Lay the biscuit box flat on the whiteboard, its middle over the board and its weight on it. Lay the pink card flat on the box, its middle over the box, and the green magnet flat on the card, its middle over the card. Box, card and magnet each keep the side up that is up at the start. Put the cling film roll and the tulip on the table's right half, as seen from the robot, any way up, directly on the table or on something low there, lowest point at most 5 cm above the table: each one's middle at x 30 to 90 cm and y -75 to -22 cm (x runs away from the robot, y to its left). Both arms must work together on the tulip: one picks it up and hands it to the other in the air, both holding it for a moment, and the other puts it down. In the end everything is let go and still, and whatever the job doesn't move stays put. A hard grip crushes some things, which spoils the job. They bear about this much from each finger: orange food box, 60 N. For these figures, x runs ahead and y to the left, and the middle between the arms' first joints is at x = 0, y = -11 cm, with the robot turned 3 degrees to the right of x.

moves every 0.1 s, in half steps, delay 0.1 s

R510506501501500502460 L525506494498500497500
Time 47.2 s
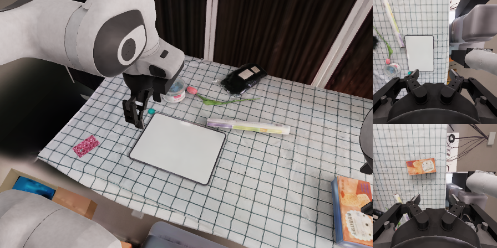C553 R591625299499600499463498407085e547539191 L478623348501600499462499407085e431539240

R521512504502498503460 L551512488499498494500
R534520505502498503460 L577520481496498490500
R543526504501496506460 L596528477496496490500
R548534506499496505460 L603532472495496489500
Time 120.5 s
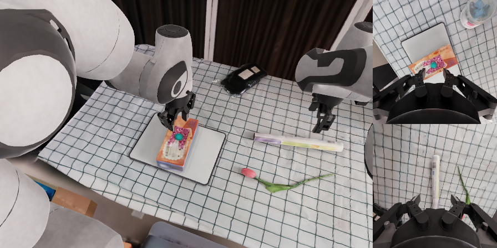C553 R604665376500600499484500401085e572549274 L494665374500600500571500570050e453533289

done
